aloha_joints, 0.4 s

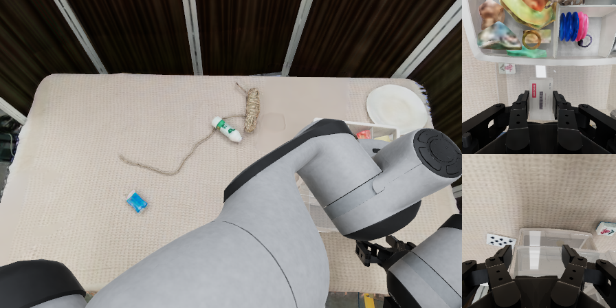R joints 19 -25 -28 -169 121 184 -2, 326 -336 151, 54 6 -84, -10 99 0, 63. L joints -39 18 -13 -109 5 127 -98, 390 -233 207, 0 0 -100, -2 -100 0, 28. Camera 234 18 853, 37 2 -93, 9 -100 2
[-0.681, 0.311, -0.231, -1.905, 0.087, 2.211, -1.710, 0.33, 0.339, -0.439, -0.488, -2.941, 2.109, 3.206, -0.035, 0.74]

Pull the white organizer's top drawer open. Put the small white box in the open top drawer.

[-0.693, 0.335, -0.231, -1.860, 0.092, 2.189, -1.739, 0.00, 0.336, -0.422, -0.484, -2.931, 2.121, 3.200, -0.045, 0.27]
